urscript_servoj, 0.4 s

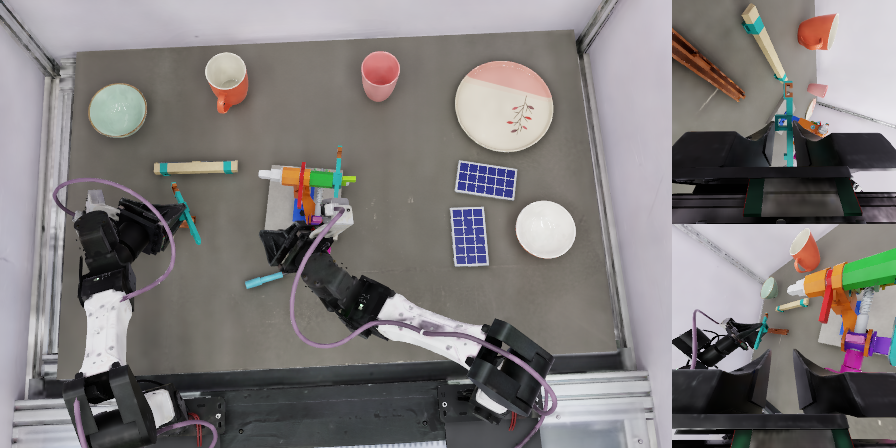R joints 58 94 59 16 27 55, 307 86 198, 82 48 -30, 15 -70 -70, 33. L joints 13 80 42 -1 31 -62, 372 276 132, 75 -35 -56, 46 -32 83, 27. Camera -14 -11 1441, 26 -1 -97, -5 -100 0
servoj([1.0112, 1.6359, 1.0352, 0.2736, 0.4651, 0.9560]) # right
rq_move(158) # right
servoj([0.2299, 1.4004, 0.7411, -0.0221, 0.5450, -1.0740]) # left
rq_move(174) # left

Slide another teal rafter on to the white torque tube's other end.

rq_move(157) # right
servoj([0.2372, 1.5210, 0.7028, 0.3871, 0.8548, -1.1674]) # left
rq_move(255) # left
